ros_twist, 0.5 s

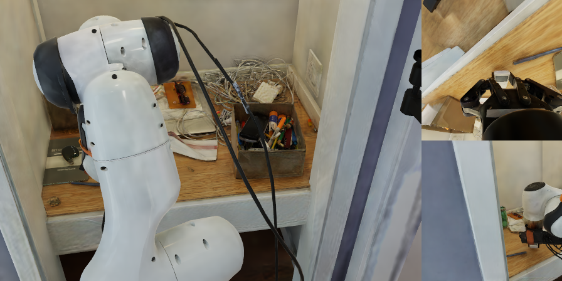R 569 107 40, 26 -16 -95, 51 86 0, 43. Camera -445 -40 961, 78 -5 -62, -7 -100 0

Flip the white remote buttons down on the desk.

twist: {linear: {x: 0.001, y: -0.001, z: 0.017}, angular: {x: 0.05, y: 0.07, z: 0.00}}
gripper: {position: 0.003}
